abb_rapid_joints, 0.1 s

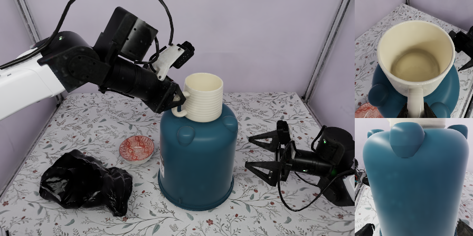R joints 15 80 17 58 -58 -2, 254 -181 176, 30 95 -4, 95 -30 -2, 94. L joints -55 99 112 -53 0 -1, 268 13 340, 46 -62 -63, -81 -59 0, 16. Camera -172 4 651, 77 2 -64, 1 -100 -1
T_ROB_R: MoveAbsJ [15.3,79.8,17.2,58.5,-58.0,-1.7], vmax, fine, tool0;
T_ROB_R: g_MoveTo 94.2;
T_ROB_L: MoveAbsJ [-54.7,99.0,111.7,-52.6,-0.4,-1.4], vmax, fine, tool0;
T_ROB_L: g_MoveTo 16.0;

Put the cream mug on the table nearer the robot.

T_ROB_L: MoveAbsJ [-54.5,101.7,123.2,-59.6,-0.2,-1.3], vmax, fine, tool0;
T_ROB_L: g_MoveTo 0.6;
